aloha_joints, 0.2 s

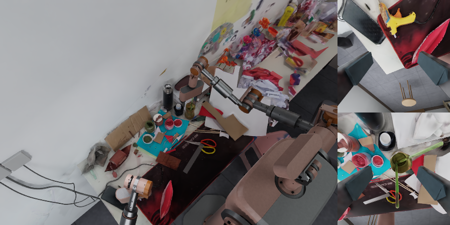R joints 162 -92 -106 -46 15 113 27, 617 -224 170, 6 -1 -100, -22 -97 0, 77. L joints -118 -68 127 -127 -45 130 -33, 383 356 168, 0 0 -100, -46 -89 0, 78. Camera 106 402 1299, 40 -36 -84, -67 -74 0
[-2.065, -1.183, 2.219, -2.224, -0.791, 2.265, -0.583, 1.00, 2.821, -1.607, -1.857, -0.805, 0.259, 1.976, 0.472, 0.99]

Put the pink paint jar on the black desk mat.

[-2.065, -1.183, 2.219, -2.224, -0.791, 2.265, -0.583, 1.00, 2.798, -1.606, -1.863, -0.892, 0.247, 1.958, 0.348, 0.99]
